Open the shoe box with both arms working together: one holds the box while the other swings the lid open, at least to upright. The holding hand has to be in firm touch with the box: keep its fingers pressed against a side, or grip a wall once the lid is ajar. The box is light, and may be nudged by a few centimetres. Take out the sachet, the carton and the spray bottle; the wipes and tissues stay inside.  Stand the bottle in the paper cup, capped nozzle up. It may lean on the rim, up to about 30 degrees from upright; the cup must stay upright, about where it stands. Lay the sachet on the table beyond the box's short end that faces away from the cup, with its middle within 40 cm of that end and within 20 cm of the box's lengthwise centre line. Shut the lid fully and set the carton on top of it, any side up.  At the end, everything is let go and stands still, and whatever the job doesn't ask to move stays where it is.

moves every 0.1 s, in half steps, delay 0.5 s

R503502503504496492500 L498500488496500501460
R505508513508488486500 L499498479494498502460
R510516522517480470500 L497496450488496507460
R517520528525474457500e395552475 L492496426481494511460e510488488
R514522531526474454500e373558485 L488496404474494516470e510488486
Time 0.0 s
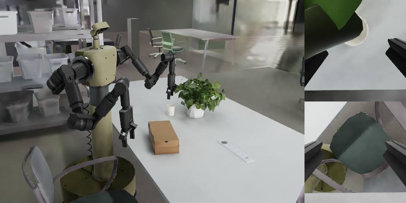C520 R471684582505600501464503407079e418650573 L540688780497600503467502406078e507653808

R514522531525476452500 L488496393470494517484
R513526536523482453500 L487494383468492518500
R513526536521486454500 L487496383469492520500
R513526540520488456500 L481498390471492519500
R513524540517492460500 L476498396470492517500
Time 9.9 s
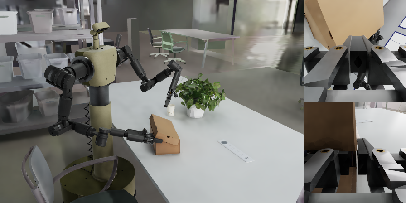C520 R516699623596525510511501401009e368681642 L527673700468555423516423438000e499660794

L453530517499496503500
L432542525497496503500
L425552523498496505500
L426556519497496503500
L432562506497500503500
L437564496497504503500
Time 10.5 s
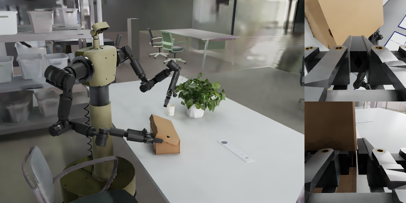C520 R516699623596525510510501401009e368681642 L523675702469554422516422440000e494664796

Re496502489 L445564484496506501500
Re496502489 L451566476496506500500
R500500500499500498514 L464552473498506501500
R500500500499500498509 L477536472498504501500
R500500500500500500508 L492512473
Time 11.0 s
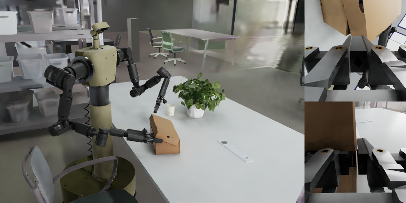C520 R516699623596525510510501401009e368681642 L505690706469552420519421442000e476676801

L500498477
L506484483
L509476490
L511472494
L511470494502500499500
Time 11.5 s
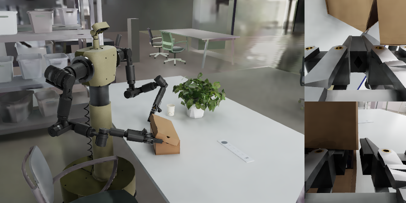C520 R516700623596524511511500401017e367681641 L496701699465550420516419443000e468679799

R500502500 L509476495e524492506
L505484496e517494513
R500502500501500502483 L504492499
R500502500500500500483
R499504498500500500492
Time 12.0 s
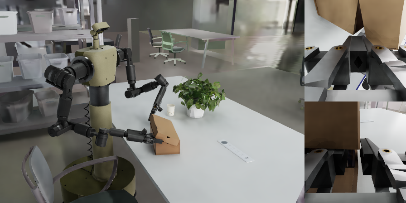C520 R516699623596524511511499401017e367682640 L498697697465551421516420442000e471678797

R501500502502500499494
R501500502500500500494
R501500502500500500494
hold
hold
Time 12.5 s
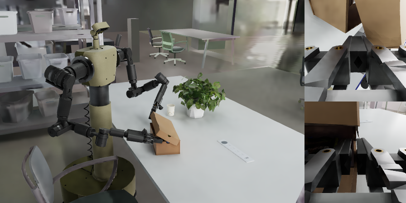C520 R516699622597524510511499401007e367682640 L499694696465550421516420442000e473678798

L503490497
L507478495
L520464497502498499500
L530456500
L537454503503500497500
L543456506
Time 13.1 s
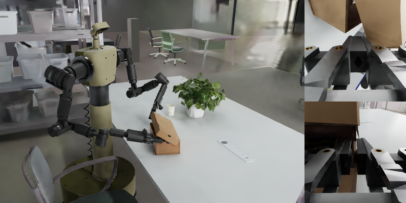C520 R516699623597524510511499401007e367682640 L500693696465551421516420442000e476676797

L549460505504498499500
L551466505
L555472505501500497500
L558476508503500497500
L560480508
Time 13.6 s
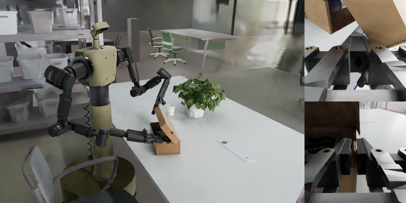C520 R516699623597524510511499401007e367682640 L508681696466552422516421440000e485671795

L560482508502498499500
L547486506
L534488505502500499500
L518494502
L506498500
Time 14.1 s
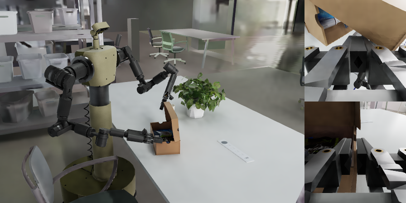C520 R516699623597524510511499401007e367682640 L523675697468555423516423439000e496663794

hold
hold
hold
R500500500500500500520 L488502502
R500500500500500500520 L478504504
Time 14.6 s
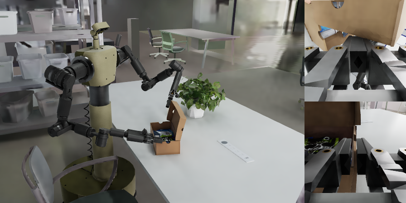C520 R516699623597524510511499401007e367682640 L529673698468556423516423438000e502658794

R485496499500500500518 L463516520499500498500
R470492494 L452526537
R465488504500502500522 L453530539501500497500
R465484515500504500522 L456528536499500496500
R496480548501510497515 L472518523
R528478577501518497500 L489510510
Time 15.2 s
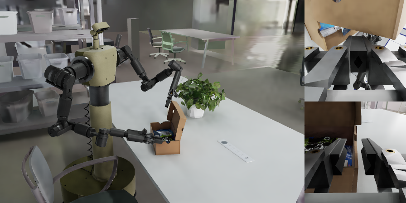C520 R515700624596525511511500401026e366681642 L525673699469555423514422439000e499661795

R536474593500518504500 L497504503
R534476592497518510500e534434626
R526482588491514521500e525448580
R514486584481510530500
R503494584464506547500
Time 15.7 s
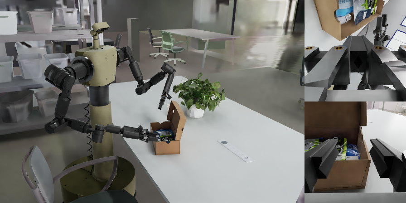C520 R513695635597524502502500400047e362675655 L516680707469555423513422439000e490669801

R494498581453508562500e623534442
R476496556437514577500e705530409
R461486515422520582500e800494372
R460468466423526563500e803458367
R465460440431526545500e777418379
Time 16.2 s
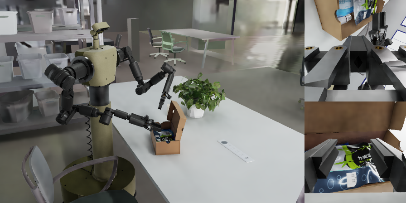C520 R518694659592539498500496400047e374667669 L516680707469556423513422439000e490669801

R481462430451522522500e679426423
R501472457478508504500e565464474 Le498500490
R504492494 Le498500490
hold
hold
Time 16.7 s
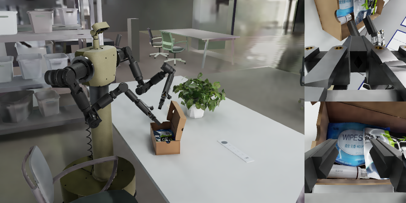C520 R512697677562576480512466407047e406668655 L516680707470556423513422439000e490669801

hold
hold
R506512498498500501500
R511522494494500500500
R519538489491500499500
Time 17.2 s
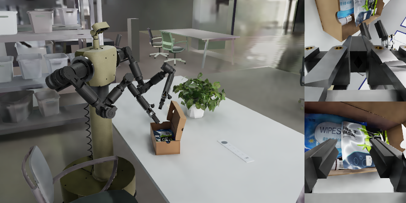C520 R513692671561574470508457410047e425661647 L517680707470556422513422439000e489669800

R527550486491500499500e516494479
R527548486491500499500e521490475
R524540485494500500500
R522532485
R519528489
R513516483
R508504476e514496469
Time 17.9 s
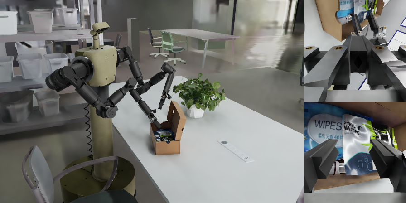C520 R518704668560572465508450414047e426660644 L516680707470556423513422439000e489669800

R506496470e517496464
R507490466
R505488468
R503488469
R502480476498500501482
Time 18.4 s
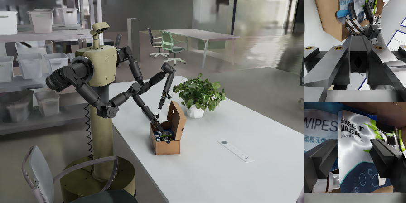C520 R522709664560572464508450414047e428660640 L516680707470556423513422439000e489669800

R500474483498500501482e517488477
R500464494499500498473e520484480
R497460499502500499484
R498458494502502499476
R499460492502502499482
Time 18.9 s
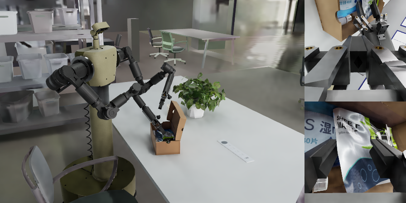C520 R522706657560571464509449414040e430659634 L516680707470556423513422439000e489669800

R501460487502502499487
R502464482502502499490
R502466478502502499492e519480472
R502464476502502499494e522476468
R501468478500502500495
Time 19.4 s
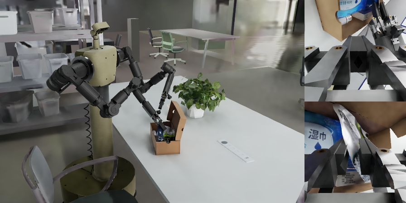C520 R523693654561570463509448415010e435655630 L516680707470556423513422439000e489669800

R503474484
R502486493
R501496497
hold
hold
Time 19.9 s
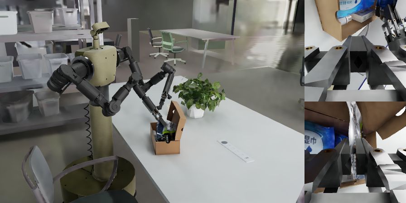C520 R523686650560571464509449414005e438652626 L516680707470556423513422439000e489669800

R498492501
R494482502
R491460503
R488444507
R486438507
R486438507e526460497
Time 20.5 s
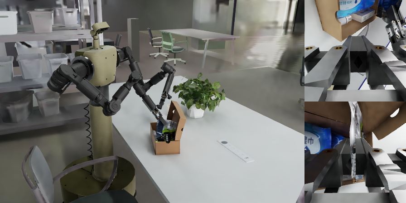C520 R522684649560572464509449414004e440649626 L516680707470556423513422439000e489669800

R489454506e523464492
R494470502
R498486501
hold
hold
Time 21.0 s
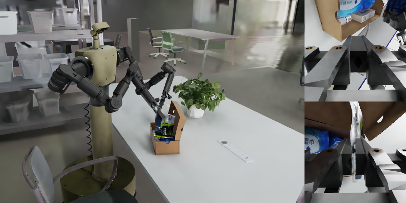C520 R519669650560571463508449414004e443644627 L516680707470556423513422439000e489669800

hold
R497500491497498499506
R491500480495496498500
R479502450490492495500
R471500428485490495500
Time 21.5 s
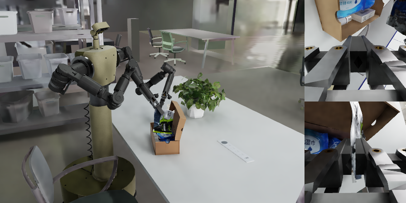C520 R519667650560571463508449414004e445641623 L516680707470556423513422439000e489669800

R465502406481488494500e482504394
R462504397476484492500e473498374
R477512391474484493500
R494520391476484492500
R515534396476484492500
R531538395474484493500
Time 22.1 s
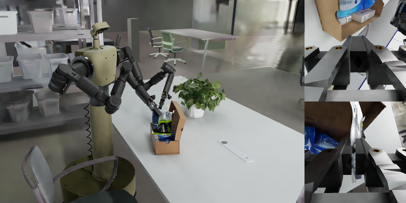C520 R513667637566565462513440421004e442641609 L516680707470556423513422439000e489669800

R536556412476486492500
R536570425476486492500e449494442
R534586447476484492500e462506467
R530596461474484493500
R530602476476482492500
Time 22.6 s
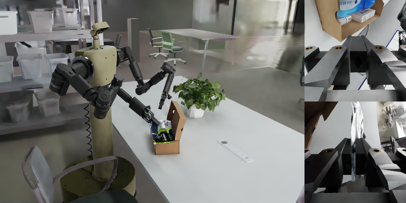C520 R514672610577549460518423439004e433636579 L516680707470556423513422439000e489669800

R527606481476482492500
R519588489483488495500
R509566497490494497500
R504544500497498497514
R500534500500498500510
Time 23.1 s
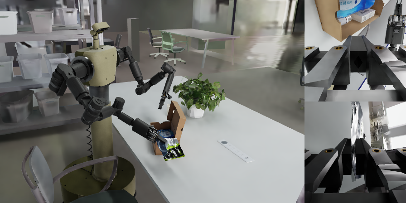C520 R523695596586534462518410461004e422640570 L516680707470556423513422439000e489669800

R500520500500500500521
R500508500498500501514
R501500502500500500510
R500494500
R500496500
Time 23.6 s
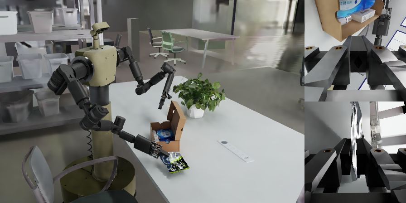C520 R526712594589528465518406470014e419648574 L516680707470556423513422439000e489669800

hold
hold
hold
R491496503 L497506492497500497500
R479494508 L494512485492498495500
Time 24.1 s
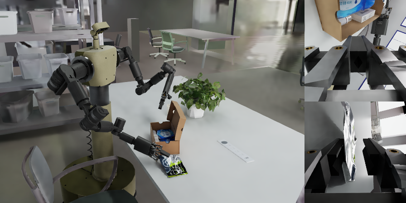C520 R526713595589528465518406470026e418649575 L516680707470556423513422439000e487670800

R462484514503502501500 L487524471483496487500
R452476520507506502500 L480534458474494482500
R454460519523520500500 L477542455472494483500
R462446518539534501500 L476544453472494481500
R468440523548542502500 L480536463475494486500
R472440529552546502500 L483526472481494490500
R477456542551548505500 L490512484490496495500
R480470554549548505500 L495506493
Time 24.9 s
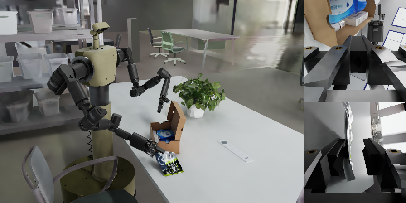C520 R514706599585534459515411457026e419649577 L513687697481542411501410457000e472677800

R483484570549550505500 L499502498e509500518
R487492575547552506500 Le513500523
R487494581544552505500e549494610
R487494581542552504500e543486604
R490494583540552504500
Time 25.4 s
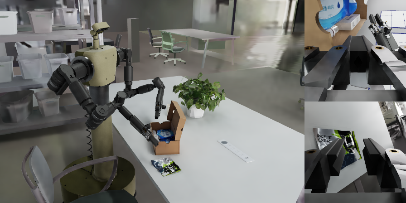C520 R508693609562558447488440421026e428651592 L510692692486533407496406468000e459682800

R490496583539552503500
R491496584537554501500
R491496586534554500500
R492498588533554498500 Le507500514
R491498586535554498500e513466557 Le507500514
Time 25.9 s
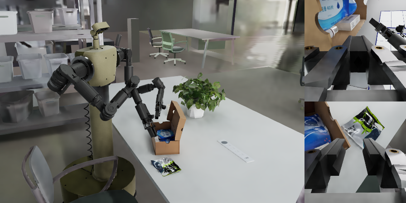C520 R505692630533581452448473419026e439650618 L510692692486533406496405468000e460682802

R492498588535554496500e510470543
R496496587531554493500
R497498578527548492500
R495500568525540493500
R497500544518526496500
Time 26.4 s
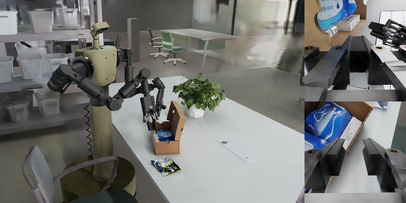C520 R502692652513594469412497453026e443643638 L510692692486533407496406468000e461682803

R499500526510516498500e507494491
R500500511504508499500e507494489
hold
hold
hold
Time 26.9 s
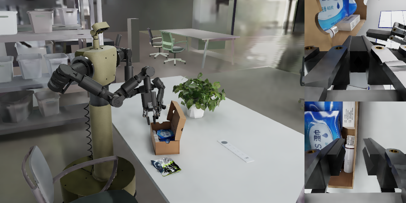C520 R501692668510598486401509489026e444640642 L510692692486533406496405468000e461682803

hold
R501512497 L499506498
R502524493 L500514494
R503544486500502500500 L501520491
R505562483e495518468 L501522491
R504562482500504500500e498516465 L500522494
R503554480 L500522494
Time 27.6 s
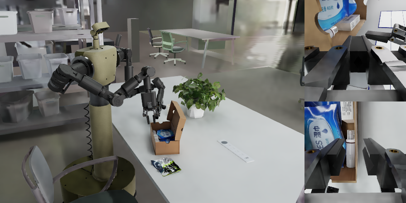C520 R502692669511599487401510491026e444640640 L510692692487533406496405468000e461682803

R503544484 L499518492
R500536489 L500514494
R501524485 L501508497e507498508
R501516480e504498475 Le509498512
R501512478e506496470
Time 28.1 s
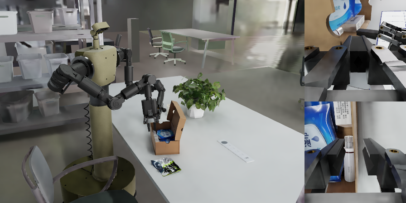C520 R504705665512598487401511493026e443644635 L511698690487533407496406467000e460682803

R502508478
R502508478
R500508477
R500508477
R502510478
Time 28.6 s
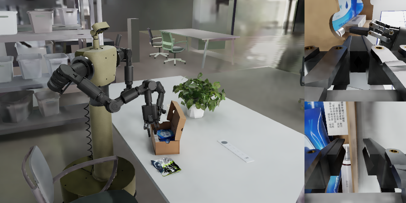C520 R503712661510599487401509493026e442647631 L510699689486532406496405468000e461682803

R502496482e507490478
R501480485e511484479
R503468484
R501466487
R503464490
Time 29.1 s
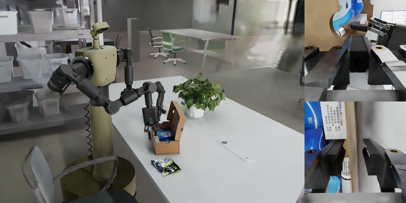C520 R504714655511599487401510493026e442647625 L510699689486532406496405468000e461682804

R503464490
R502464489
R501466487
R502468482
R503468480e512476481
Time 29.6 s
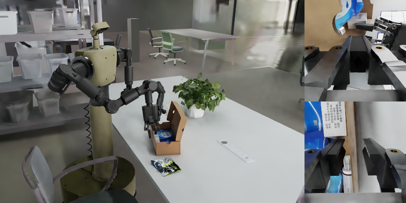C520 R504706653510599487401509493026e444644622 L510699689487532406496405468000e461682804

R504470475e513476478
R504474471
R503478467499502503500
R503480467
R503482467
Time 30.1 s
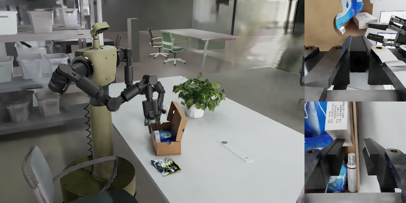C520 R505697649511599488401510493026e446640619 L510699689487532406496405468000e461682804

R502484465
R504488464
R503492463 Le505498509
R503496463 Le505498509
R503500463
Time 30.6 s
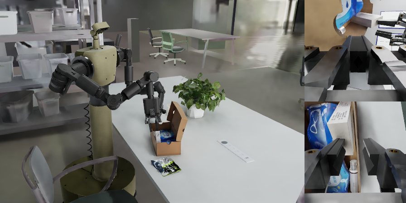C520 R505692640509599486401508494026e447637613 L510699689487532406496405468000e461682804

R501504463
R501506463
R501508468
R502508471
R501504485
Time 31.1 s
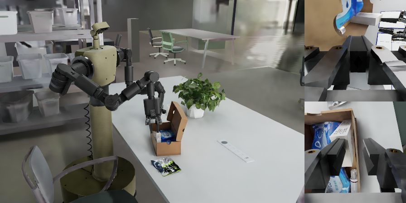C520 R506691631509599486401508494026e447636607 L510699689487532406496405468000e461682804

hold
hold
hold
R500490511 L498488507
R499478520 L499476513
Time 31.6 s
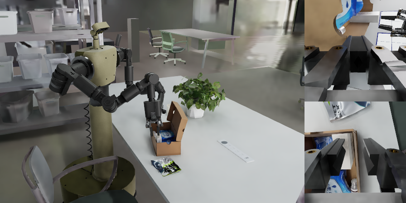C520 R507691623509598485401509494026e446636603 L510699689487532406496405468000e461682805

R493490556506498500500 L496474518497508480540
R490506589512496498500 L494474524492514462540
R488518607515494499500 L494482524491520446539
R485526610516494498500 L494488524490526433520
R489522585513496500500 L493490526495530434506
R492514558508496499500 L493488526499532434500
